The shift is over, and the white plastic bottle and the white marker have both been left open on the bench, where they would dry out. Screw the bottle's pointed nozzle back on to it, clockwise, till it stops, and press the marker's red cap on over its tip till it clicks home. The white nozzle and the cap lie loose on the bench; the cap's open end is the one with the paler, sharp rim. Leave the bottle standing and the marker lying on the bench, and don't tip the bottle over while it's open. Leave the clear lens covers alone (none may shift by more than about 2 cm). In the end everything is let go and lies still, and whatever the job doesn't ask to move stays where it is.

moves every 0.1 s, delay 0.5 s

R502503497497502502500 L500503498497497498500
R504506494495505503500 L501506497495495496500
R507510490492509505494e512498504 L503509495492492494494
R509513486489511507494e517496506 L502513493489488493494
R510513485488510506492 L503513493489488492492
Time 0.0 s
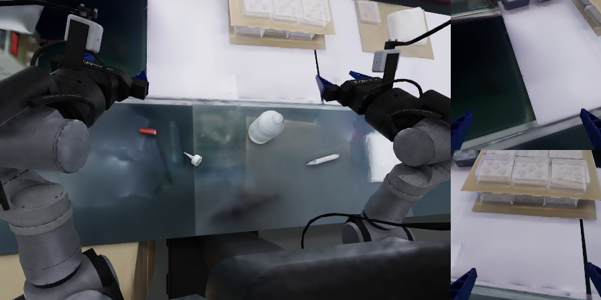C573 R600616326483556581598498521104e617614222 L470619320520557580597498477104e461607208

R509513486488511507495 L504513494489488492495
R510514486488512508493e510497507 L503513493488487492494
R510514485488512508500e517495506 L504513493488488492500
R512515485488511506494 L503514493489488492493
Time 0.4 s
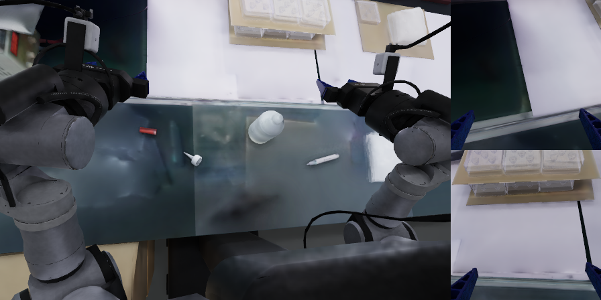C573 R603620323487563577599507511101e618614223 L469622318516564576599490488100e462607210

R510514486488511507500 L503514493488488492495
R510514486488511508493e517494505 L503514493488488491493e491494511
R510514485488512508495e537488502 L503514494488487491495e487492509
R513516484488512506493 L501515492488488493493
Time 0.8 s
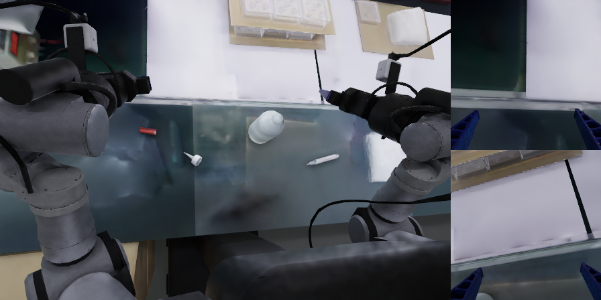C573 R606626316491575566598518492092e621613226 L470628314510574566597478510092e465608216

R511517483487511506495 L503514492488488492500
R511517483487511507493e529486500 L502514492488487492494
R513516484487511506495 L502514493488487492500e488491508
R512517484487511506493 L502514493488487491493e483488506
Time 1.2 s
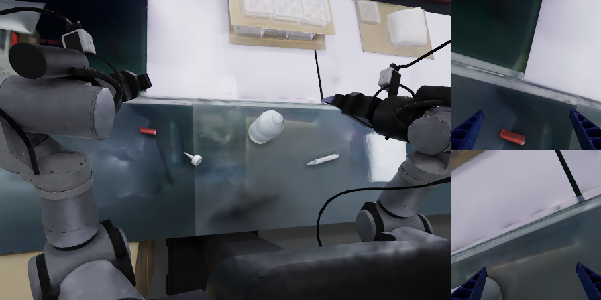C573 R610631310492584553592526472084e627610228 L471634311509583554590469532083e465607221

R511516484488512507495 L500515492488488492495
R512515484488512507494e515491496 L502515492488488492493
R512516483487512507500e516491497 L503514492488488492500
R513516484487512507493 L502514492488487491493e489491506
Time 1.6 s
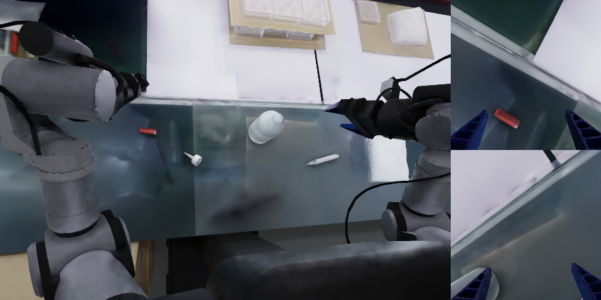C573 R614638303491592539583529453076e639605228 L472640308511591541578467554075e465606226

R512516484487512507495 L502514492488487491500e485488505
R512516484487512507493 L499515491487487493494
R510516483487512508495e515490495 L503514492488488492500
R511516483487512507493e518487495 L504513492488488491493
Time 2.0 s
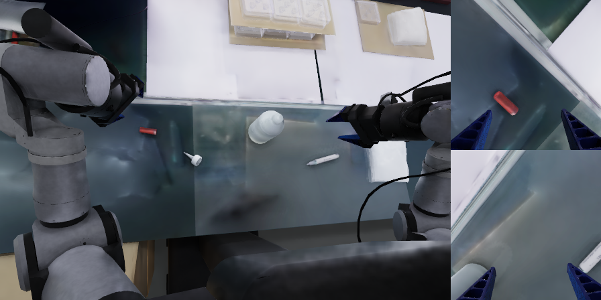C573 R618644296486596524571527435068e644603227 L473646305515595527562470572067e461603229

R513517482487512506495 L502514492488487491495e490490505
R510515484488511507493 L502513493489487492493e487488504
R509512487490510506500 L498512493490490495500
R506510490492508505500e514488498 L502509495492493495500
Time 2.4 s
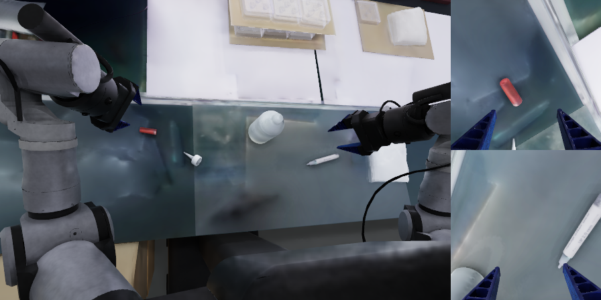C573 R622650290477597509556521420060e646601226 L473651301523596514544477587059e458600231

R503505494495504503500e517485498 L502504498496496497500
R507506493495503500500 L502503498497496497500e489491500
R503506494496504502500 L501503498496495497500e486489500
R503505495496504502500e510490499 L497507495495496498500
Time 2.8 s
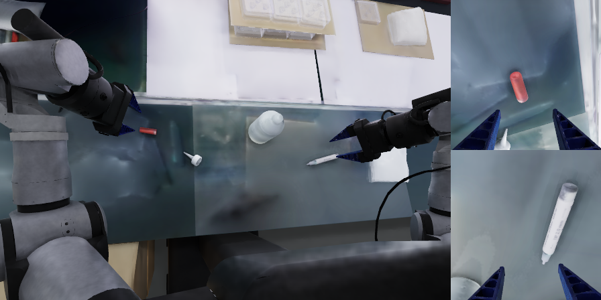C573 R626656283469595497541511409051e651598225 L474657298533594503525488596051e456598233

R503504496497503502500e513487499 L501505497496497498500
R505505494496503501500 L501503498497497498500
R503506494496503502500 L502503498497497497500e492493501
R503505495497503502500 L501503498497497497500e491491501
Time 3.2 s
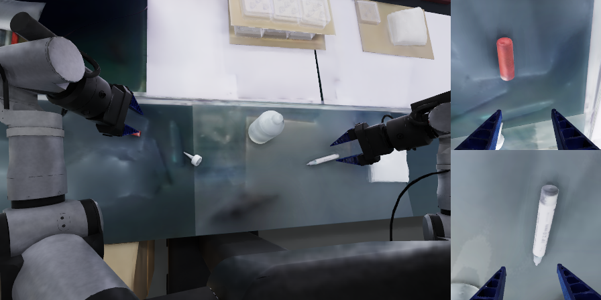C573 R628659281464593492534505406050e655594225 L475658297538593500517493598050e455596235

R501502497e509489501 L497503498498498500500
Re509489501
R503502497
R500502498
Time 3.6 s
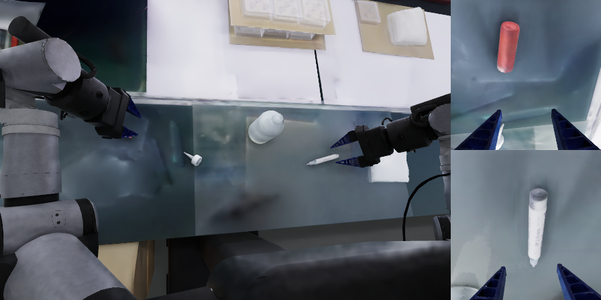C573 R629660279461591490530502404050e658591225 L475660296541591497512498599050e454594235

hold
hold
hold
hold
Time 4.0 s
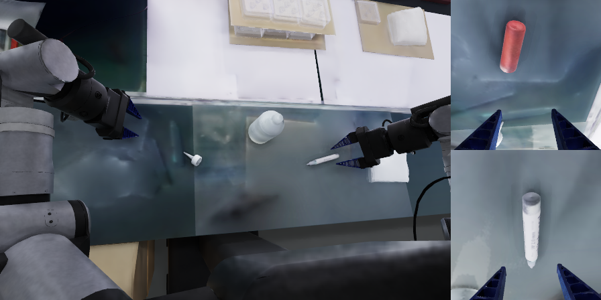C573 R629661278459591489528501404050e660589225 L475661296542591496510500600050e452592236

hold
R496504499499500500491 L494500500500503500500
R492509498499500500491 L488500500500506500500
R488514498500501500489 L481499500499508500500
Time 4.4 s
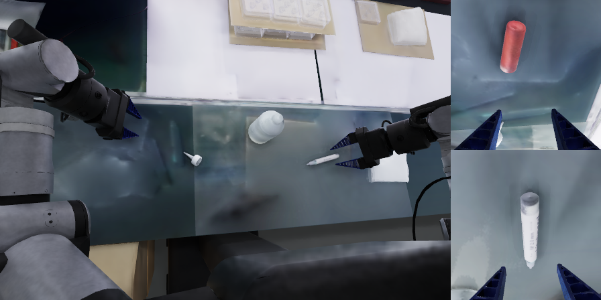C573 R629661278459591489528500404050e659589225 L475661295542591496510500600050e452592236

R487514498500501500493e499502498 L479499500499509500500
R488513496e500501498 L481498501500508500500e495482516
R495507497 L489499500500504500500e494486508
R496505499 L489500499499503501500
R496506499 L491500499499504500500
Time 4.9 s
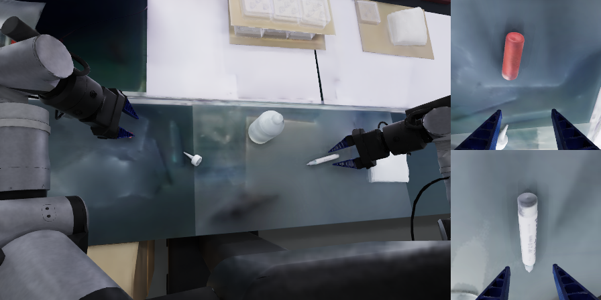C573 R628664278460591488527500404041e659590225 L472661295542591494516500599050e451590238

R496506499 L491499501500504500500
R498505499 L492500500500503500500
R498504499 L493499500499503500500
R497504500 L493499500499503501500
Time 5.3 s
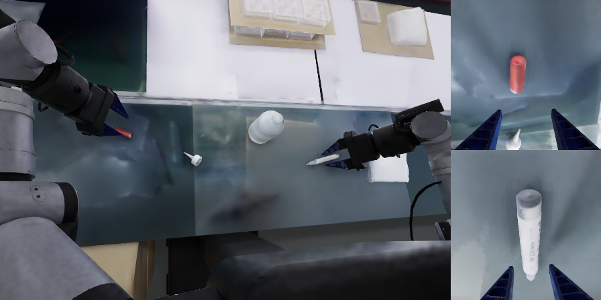C573 R624668277460591488527500404035e658591224 L466661296541591490525499597050e450585243

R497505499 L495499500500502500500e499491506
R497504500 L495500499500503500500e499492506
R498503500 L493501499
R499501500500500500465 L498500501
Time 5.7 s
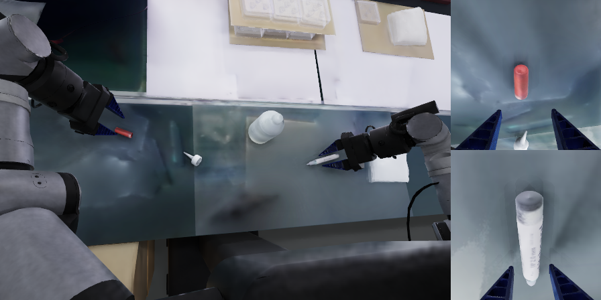C573 R623670276460591488527500404035e658592224 L462661295541590487531500595050e451582246

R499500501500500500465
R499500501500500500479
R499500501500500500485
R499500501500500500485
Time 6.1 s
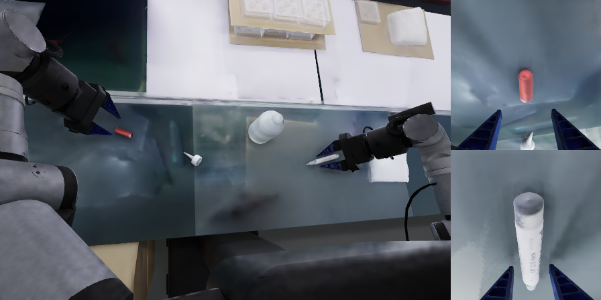C573 R622671276460591488527499404035e657592224 L460660295540591486534500594050e451580249

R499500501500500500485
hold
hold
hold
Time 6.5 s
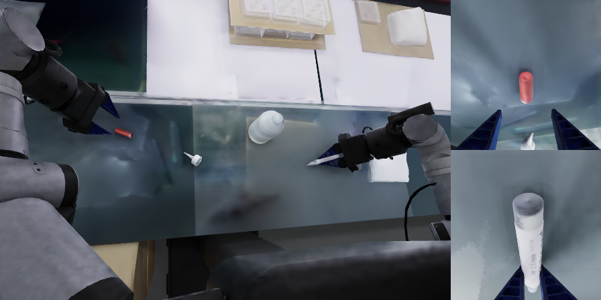C573 R622671276460591488527499404016e657592224 L459661295540591486534500594050e451579249

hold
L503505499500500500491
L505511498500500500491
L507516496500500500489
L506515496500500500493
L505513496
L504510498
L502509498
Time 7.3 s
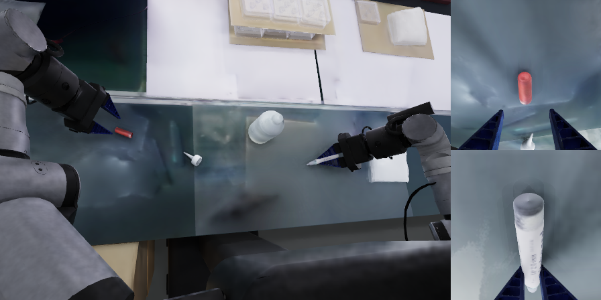C573 R622671276460591488527499404016e657592224 L460662296540591486535500594044e452580250

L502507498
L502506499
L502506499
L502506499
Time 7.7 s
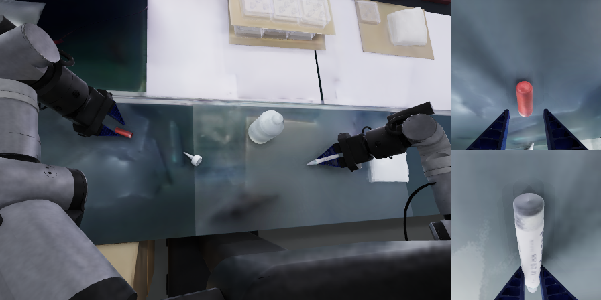C573 R622671276460591488527499404016e657592224 L463667294540591486535500594035e453582249

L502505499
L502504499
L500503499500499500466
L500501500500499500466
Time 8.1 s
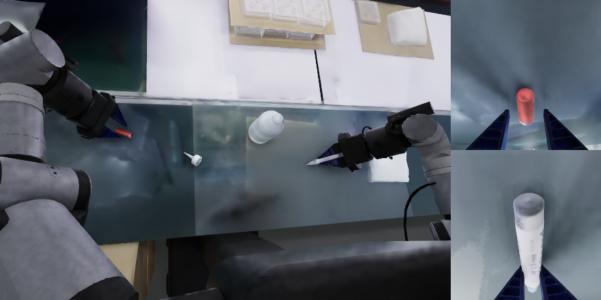C573 R622671276460591488527499404016e657592224 L464670294540591486535500594035e454584249

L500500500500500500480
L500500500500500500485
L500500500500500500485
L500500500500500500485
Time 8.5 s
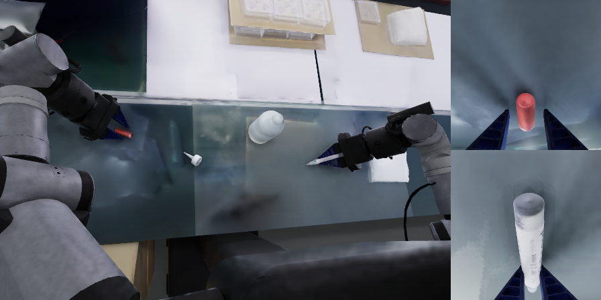C573 R622671276460591488527499404016e657592224 L464671294540591486535500594035e455584249

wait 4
R495490498 L505491497
R489480497 L510481495500499500490
R482479495501501500490 L518478490500498500490
R476482493501502500490 L525480486500497500490
R476485492500502501490 L526483485501498499490
R473490492500502501490 L527489484501497499490
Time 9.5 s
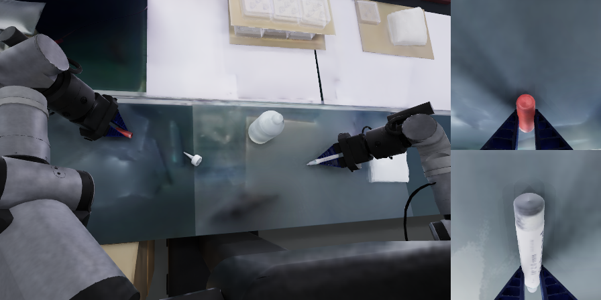C573 R622671276460591488527499404016e657592224 L464672293540591486534500594016e455584249

R471495490500503500490 L530495483501496500490
R469496489 L531497481501496500490e491501477
R469496489500502501490 L531497482501496500490e492500479
R468497490500503501490 L531498479500496500490
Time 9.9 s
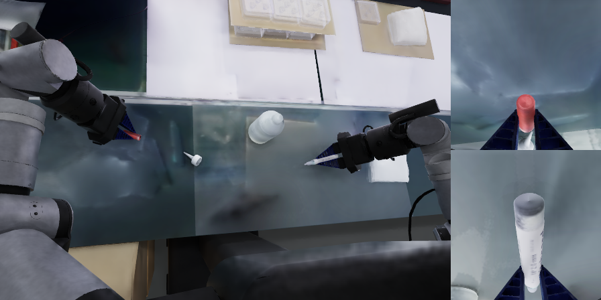C573 R614663274459591489524499403016e658592221 L473663289540591487529501596016e448587237

R468498489500503500490 L531499480500496500490
R468498490500503500490 L531498481500496499490
R467498489500503501490 L533498481500495499490
R468498489500502501490 L532498480500495500490
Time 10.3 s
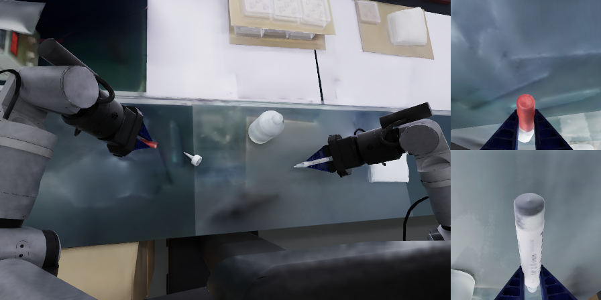C573 R604661272459591491520499402016e656594218 L483661284541591490523500597016e444588228

R468498489500502500490 L533498480500496500490
R468498490500503500490 L533498481500496499490
R467497491500503501490 L533497481501496499490
R468497491500502501490 L532497481501495500490
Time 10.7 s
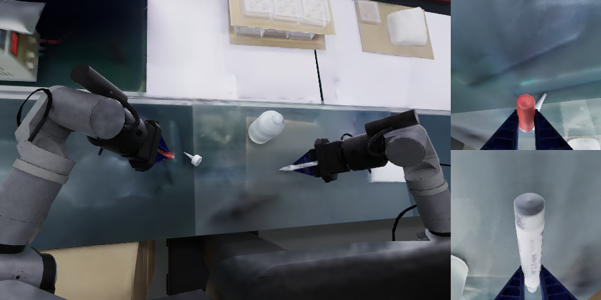C573 R592660269459591493515499401016e653598217 L495660276542591493516500599016e443590220

R468497491500502501490 L533497481500496499490e514515487
R470497492500502500490 L531498483500496499490e516515488
R480497494 L520499488
R484498497501500501490 L517499493
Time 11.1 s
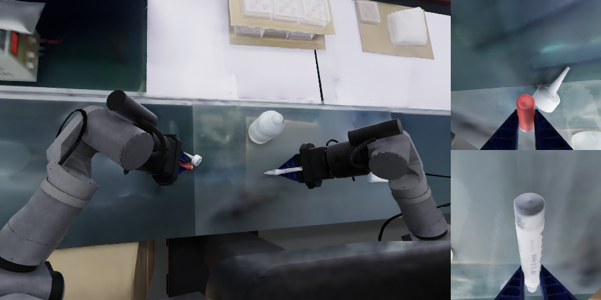C573 R577660264459591495509499400016e647602215 L510660268542591497506500600016e446594214

R485499498 L517500497500499500490
R484498498500501501490 L518499498500498500490
R487499499 L514499498
R490499499e498501506 L511499499
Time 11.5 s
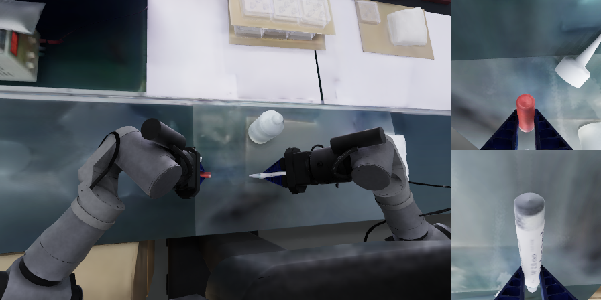C573 R566659262458591497505498400016e640607216 L521659261542591500499500600016e451599209

R492500498e500500506 L509499500
R494500499 L507499500500499500490
R495500499 L506500499
R495500499 L506500499
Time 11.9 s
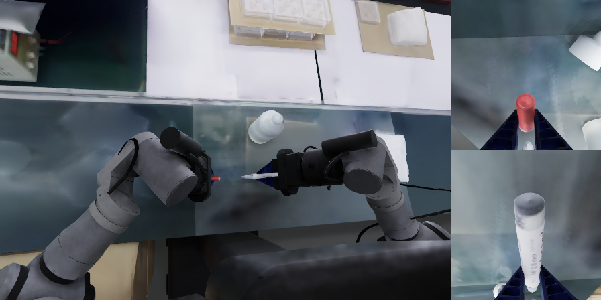C573 R560659261458591498504499400016e637608216 L528659260542591501497500600016e454602210

R495500499500501500490 L506500499
R495500499 L506499500
R497499499 L503500499
Re502499504
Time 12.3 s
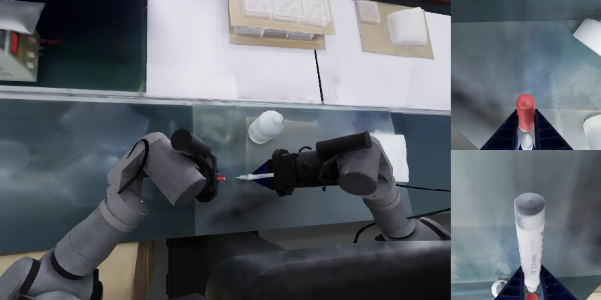C573 R557659261458591498504499400016e636609218 L531659260542591502496500600016e456603211

Re503498504
hold
hold
hold
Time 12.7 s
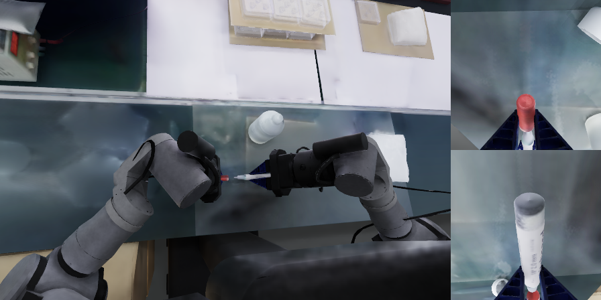C573 R555659260458591498502499400016e635609218 L533659260542591502496500600016e458604211

R499501500 L501500500500499499490
R498501500 L503499500
R495501500 L504499501
R493500500 L506499501
